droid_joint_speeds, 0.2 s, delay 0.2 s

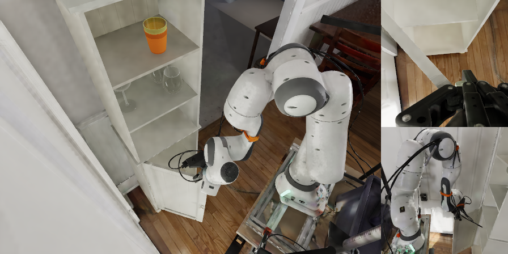R joints 22 20 9 -148 -109 155 -23, 358 196 339, 43 -13 -89, -33 -94 -2, 0. Camera 99 598 1385, 37 -46 -81, -78 -63 0

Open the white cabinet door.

[0.17, 0.08, 0.19, 0.10, 0.38, -0.16, -0.04, 1.00]
